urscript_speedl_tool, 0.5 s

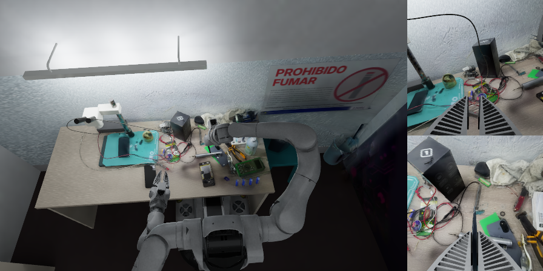R -5 1174 698, -22 89 40, 96 13 24, 8. L -251 1183 502, -4 37 93, 96 28 -7, 18. Camera 1367, -2 85 53, 100 2 0

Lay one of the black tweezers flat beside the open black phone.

speedl(in_tool([-0.033, -0.031, 0.022, 0.00, -0.04, -0.07]), a=5) # right
rq_move(245) # right
speedl(in_tool([0.000, 0.000, 0.000, 0.00, 0.00, 0.00]), a=5) # left
rq_move(217) # left
